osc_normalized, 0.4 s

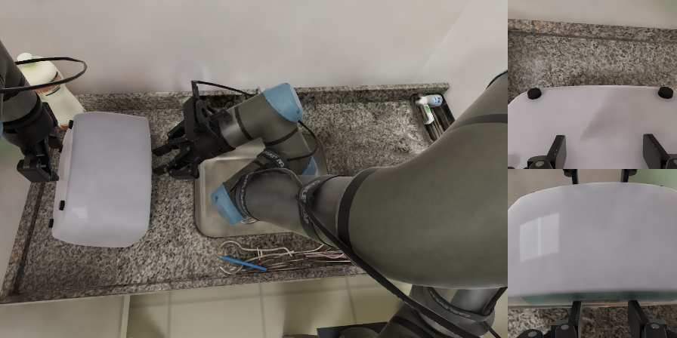R 431 103 173, -7 87 -48, 100 8 0, 44. L 417 295 218, -1 14 -99, 100 9 0, 69. Camera 97 -49 760, 46 -8 -89, -8 -100 5

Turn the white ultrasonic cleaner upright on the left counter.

[0.015, -0.186, -0.159, 0.000, 0.000, 0.000, 0.01, -0.006, 0.067, -0.021, -0.002, 0.000, -0.004, -0.60]
